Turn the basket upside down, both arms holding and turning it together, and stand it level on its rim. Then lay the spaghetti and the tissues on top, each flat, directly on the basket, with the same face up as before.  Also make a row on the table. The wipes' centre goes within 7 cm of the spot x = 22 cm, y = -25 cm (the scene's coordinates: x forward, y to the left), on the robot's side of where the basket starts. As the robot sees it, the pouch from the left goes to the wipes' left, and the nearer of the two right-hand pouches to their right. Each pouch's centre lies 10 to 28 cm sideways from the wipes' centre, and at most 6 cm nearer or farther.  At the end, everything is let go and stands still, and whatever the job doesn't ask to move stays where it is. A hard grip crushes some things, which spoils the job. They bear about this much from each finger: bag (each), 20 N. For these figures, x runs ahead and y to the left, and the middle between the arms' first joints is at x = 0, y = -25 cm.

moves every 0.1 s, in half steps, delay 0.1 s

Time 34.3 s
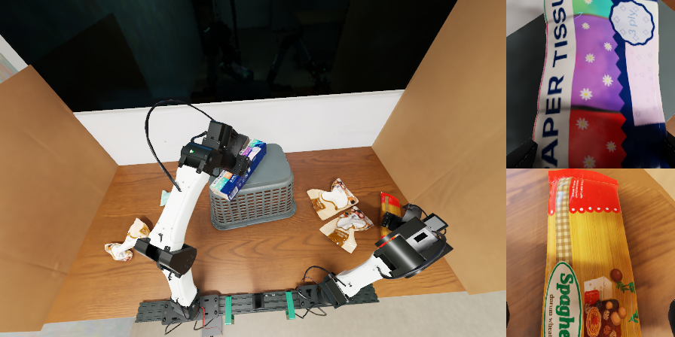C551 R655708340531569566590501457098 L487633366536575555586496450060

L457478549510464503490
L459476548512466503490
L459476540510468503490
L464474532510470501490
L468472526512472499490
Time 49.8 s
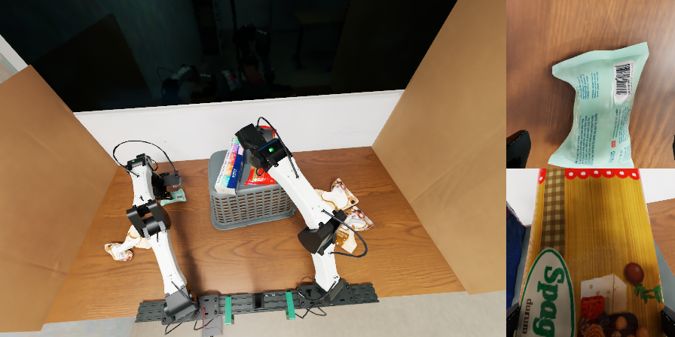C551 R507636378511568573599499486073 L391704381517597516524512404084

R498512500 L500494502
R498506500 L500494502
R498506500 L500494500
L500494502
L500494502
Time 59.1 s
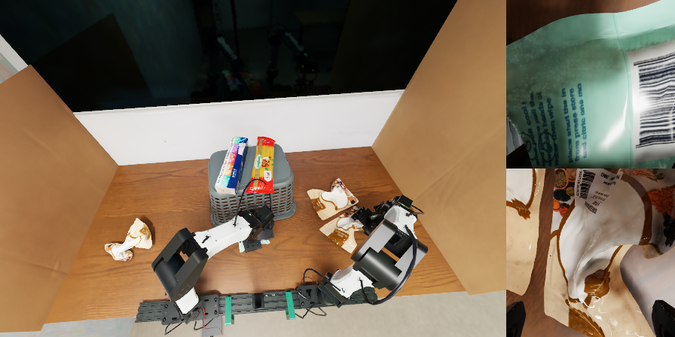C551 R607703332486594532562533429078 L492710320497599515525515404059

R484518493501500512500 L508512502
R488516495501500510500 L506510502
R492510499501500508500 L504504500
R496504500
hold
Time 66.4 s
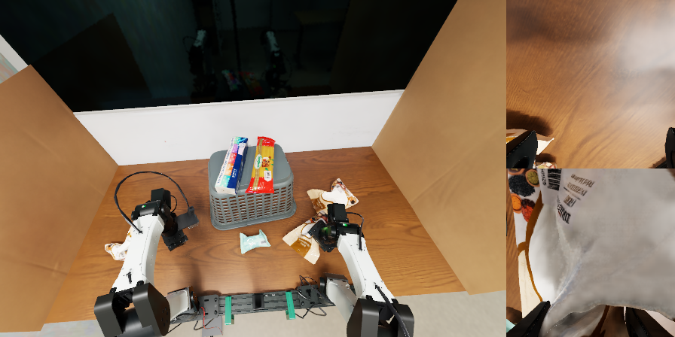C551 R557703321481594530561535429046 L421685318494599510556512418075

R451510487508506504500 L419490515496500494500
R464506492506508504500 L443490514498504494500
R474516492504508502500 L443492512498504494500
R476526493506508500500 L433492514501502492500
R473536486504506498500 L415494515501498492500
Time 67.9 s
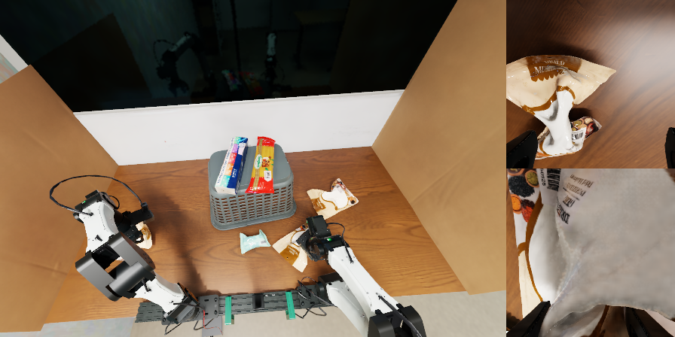C551 R546712316482593531560535429046 L377687320498600506566505425075

L433516510502500492500
L421522509502498492500
L440522504502500492500
L452524505502500492500
L460522505502500492500
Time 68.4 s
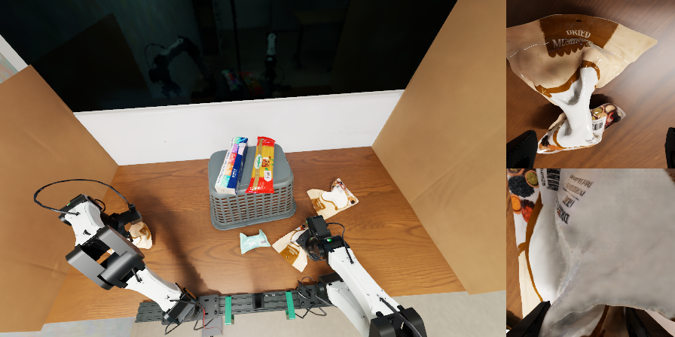C551 R546711316482593532560536429046 L365691321500600505569504427075

L462526506503500490500
L468526502501500490500
L472520504502500492500
L476516504502500494500
L478514503502500494500
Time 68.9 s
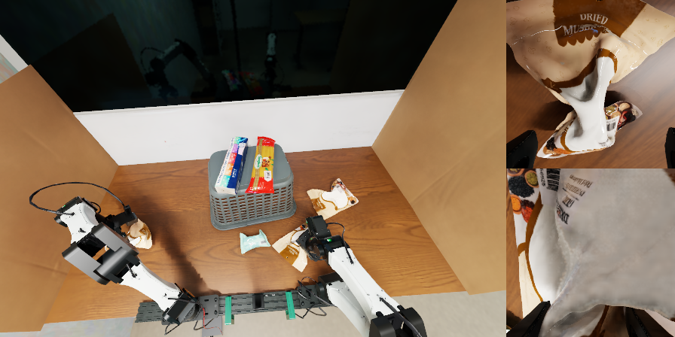C551 R546711316482593532561536429046 L359695321503600505570501429075

L478514503502502492500
L478516503502502492500
L480518503502500492500
L484514501502500494500
L488508501502500494500
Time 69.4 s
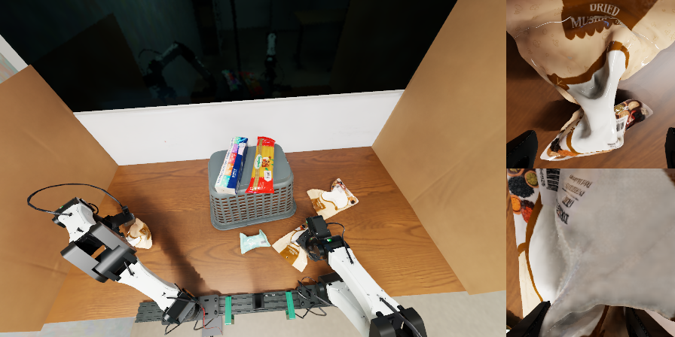C551 R546711316482593532561536429046 L356697322504600504570500429075

L490504501
L492504501
L492506499502502494500
L492506499502502494500
L494506500
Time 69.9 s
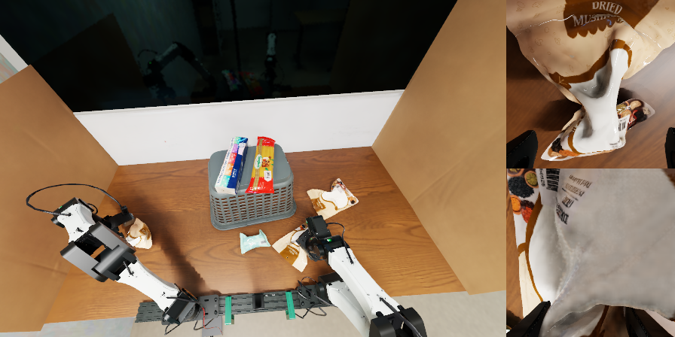C551 R546711316482593532561536429046 L355698322505600505570500429075

L498504502
hold
hold
hold
hold
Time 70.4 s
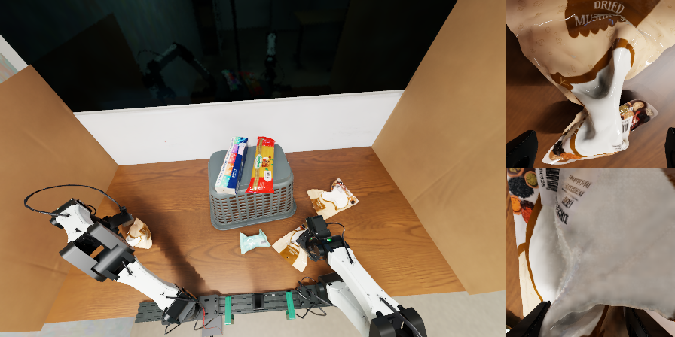C551 R546711316482593532561536429046 L355698322507600506570499428075

hold
R502510494498500500500 L500516494498502498500
R503518488494500500500 L499530488496506496500
R503522490 L501540488496506496500
R502518496498500500500 L505546488496504496500
R502516498 L509548491496502496500
R502516496 L511550491496502496500
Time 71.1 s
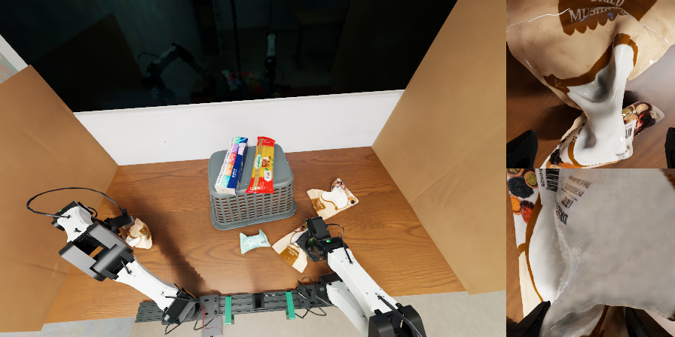C551 R546714315482593532560536429046 L354702321508600505568498427075

R502516496 L511552491496502496500
R502518496 L511552491
R502518494 L513552491
R502518494 L513552491
R500510500498502500500 L506540494498500498500
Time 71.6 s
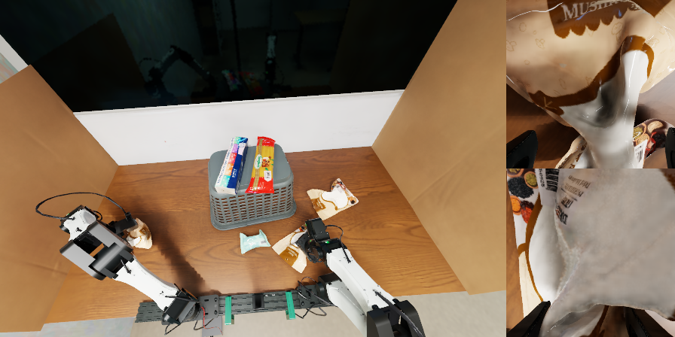C551 R546716316482593533560536429046 L354710321508600505567498426075

R500504504502502502500 L500528500500500502500
R500502502500500500530 L502518498500500502495
R502502500500500500530 L508514495498500500495
R502504498498500500515 L511514491496500498494
L510512493498500498494
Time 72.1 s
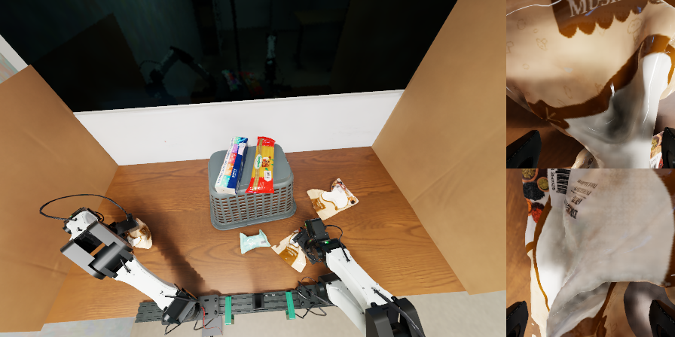C551 R546717316482592534560537430075 L353713322507600506567500426070

R502502498 L508512493498500498494
R502502496 L510512493498500498494
R502502496 L506508494498500498494
L504502496498500500494
L500500498500500500494
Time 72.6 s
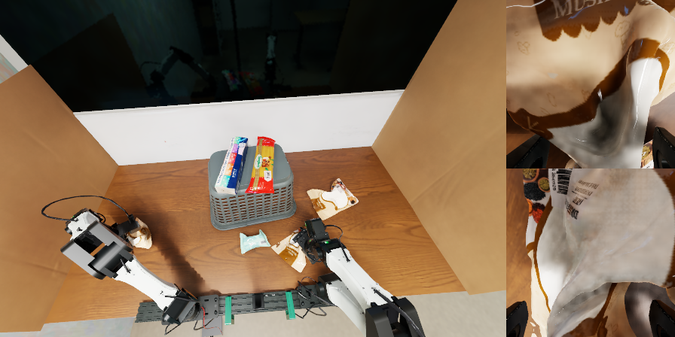C551 R546717316482592534560537430075 L354715321508600505567498426059

L500500498500500500494
L500498500500500502494
L498498500500500502494
L498496500500498502494
L498496502500500502494
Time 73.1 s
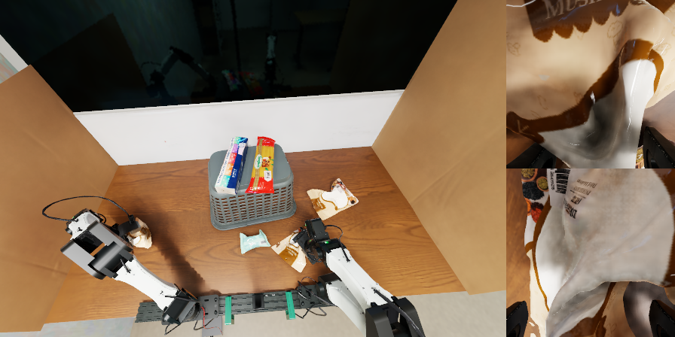C551 R546717316482593533561537430075 L354715321508600505567498426049

L498496500500500502494
L498496500500500502494
L498496500500500502494
L498496500500500502494
L498496500500500500494
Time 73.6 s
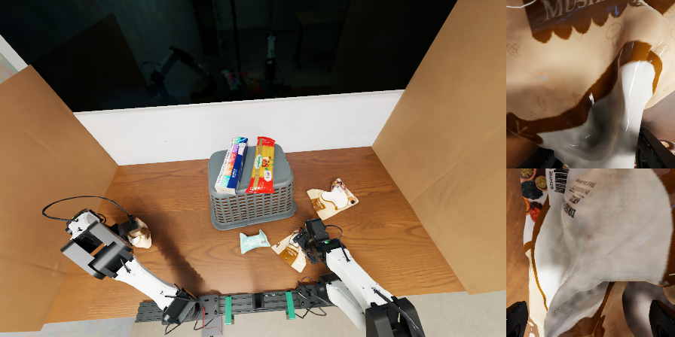C551 R546717316482593533561537430075 L354715321508600505567498426041

L498496500500500500495
L498496500500500500495
L498496502500500502507
L498496502
L498496500
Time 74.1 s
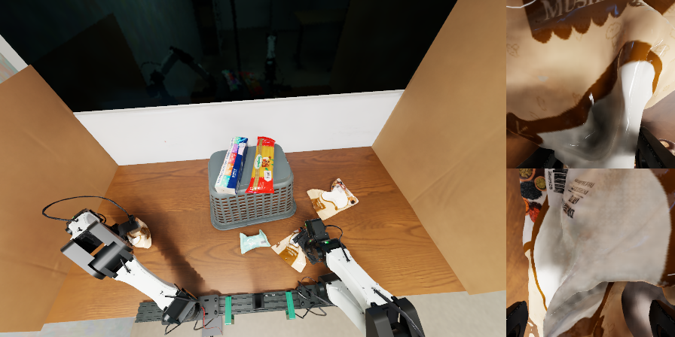C551 R546717316482593533561537429075 L354715321508600505567498426041

L498496500
L498496502
R502486496 L498474502
R504470492 L498452500
R504446496 L500424504504498504500
R501422508512500503500 L501402510507496510500
R499414520516500503500 L527412512509494511500
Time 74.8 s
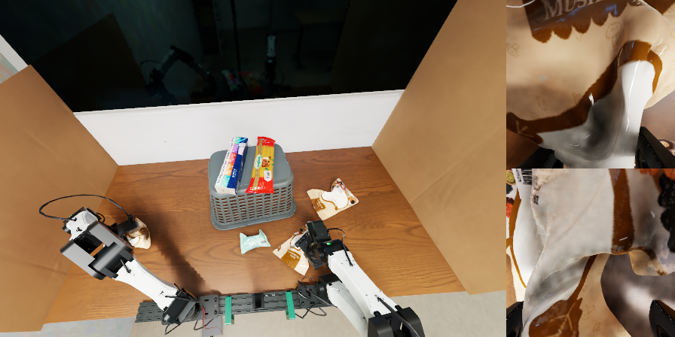C551 R548716310484595526561530427075 L355711319510600502567495426041

R499420520516500503500 L552432509507492508500
R499428518514498503500 L576460505502494500500
R496428526512498503500 L590484500498494496500
R494424538512498503500 L592494498498492496500
R493424544512498501500 L588492496498492496500
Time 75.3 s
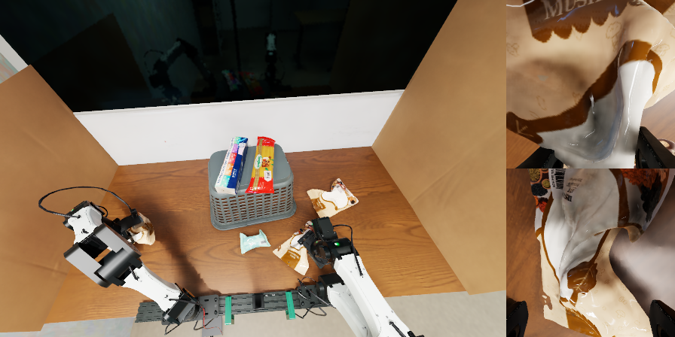C551 R549704310484594529560533427075 L367699319506600504569499427041

R493426546510498501500 L586490497500492498500
R495424550512498499500 L588494498500492498500
R495422552514498499500 L588498496500490498500
R497424554516498497500 L588500496500490498500
R498424556518496497500 L589500494500490498500
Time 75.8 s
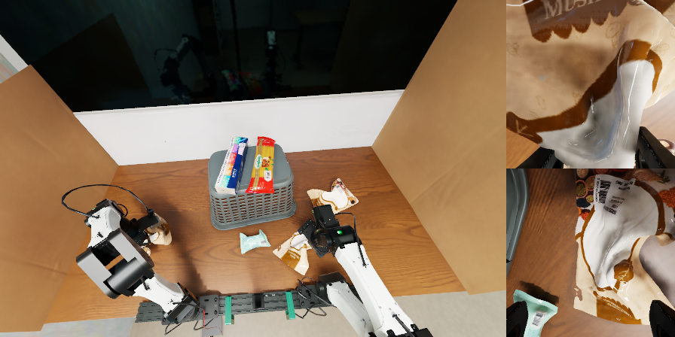C551 R548692317484593532561535429075 L385698318506600503570498428041

R502428556518496495500 L587502493500490498500
R506428557520496495500 L587504493500490498500
R508428559522496493500 L589506492500490498500
R510428559525496492500 L587508489500490496500
R512428561527496492500 L587510489502490496500
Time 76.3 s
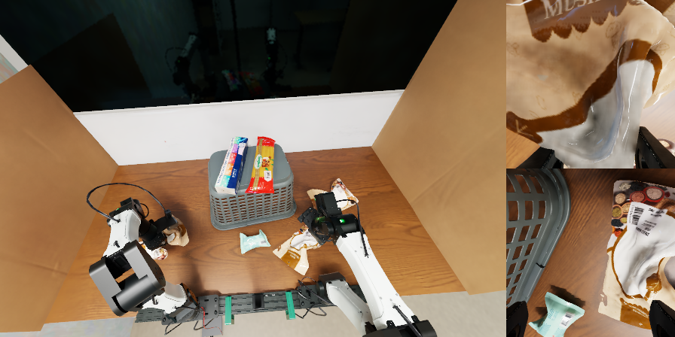C551 R548682326484591538564539434075 L403698316506600503571498429041

R514430563527496492500 L585514489502490496500
R514430561527496492500 L581516489502490496500
R511442549523496491500 L561512492500490494500
R509446543522496493500 L546518495500490496500
R509448541520496493500 L540526497500490496500
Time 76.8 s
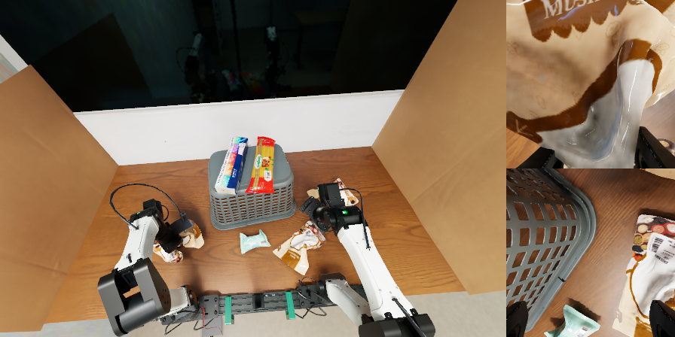C551 R550675334485587547567544439075 L417700314505600504571499430041

R509448541520498493500 L538528494500492496500
R508450539518498495500 L532524494500492496500
R508454535518500495500 L526520496500492496500
R506456532516500495500 L524518496500494496500
R506458530516500495500 L524516496498494496500
